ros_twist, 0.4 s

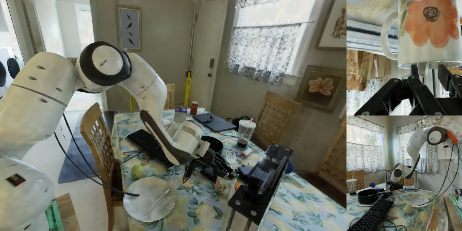R 703 -157 109, 51 -70 -50, 80 59 0, 35. Camera 97 -418 635, 61 68 -40, 76 -65 6

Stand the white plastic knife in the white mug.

twist: {linear: {x: -0.037, y: 0.050, z: 0.092}, angular: {x: 0.00, y: 0.00, z: 0.00}}
gripper: {position: 0.035}
